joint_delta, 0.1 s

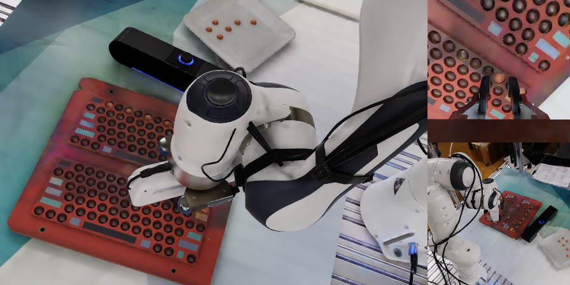R joints 12 11 7 -151 -6 162 120, 400 143 39, 0 0 -100, -78 -62 0, 24. Camera 385 415 733, 1 -50 -87, -93 -31 18

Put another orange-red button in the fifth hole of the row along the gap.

R493472506495512477485505
